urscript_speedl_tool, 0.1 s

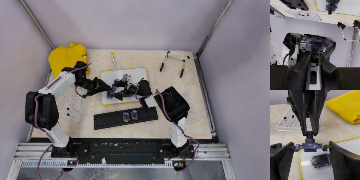R -117 787 411, -99 -8 11, 11 2 99, 64. L -146 773 410, 74 67 -6, -6 16 99, 13. Camera 931, 2 89 46, 100 -2 0

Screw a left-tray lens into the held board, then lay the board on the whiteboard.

speedl(in_tool([0.003, 0.004, 0.000, 0.00, 0.00, 0.00]), a=5) # right
rq_move(187) # right
speedl(in_tool([-0.003, 0.013, 0.005, 0.02, -0.01, 1.26]), a=5) # left
rq_move(255) # left
